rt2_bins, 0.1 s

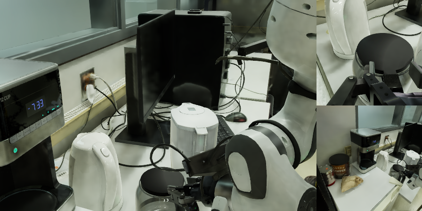R 473 -120 47, 64 -65 -41, -71 -70 -1, 57. Camera 427 524 522, 15 -92 -38, -99 -16 0

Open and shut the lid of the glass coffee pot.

0 128 128 128 128 128 128 88
